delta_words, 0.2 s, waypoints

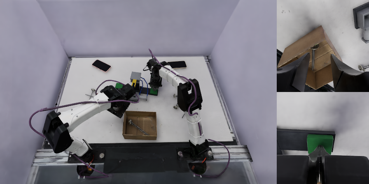R 109 884 585, 2 97 26, 99 2 -15, 0. L -90 786 370, -12 94 31, 51 -21 84, 44. Camera 926, 0 85 53, 100 0 0

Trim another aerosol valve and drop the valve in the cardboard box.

R down 11 tipaway 0 L left 34 down 7 near 10 tipnear 5 ccw 8 open 1
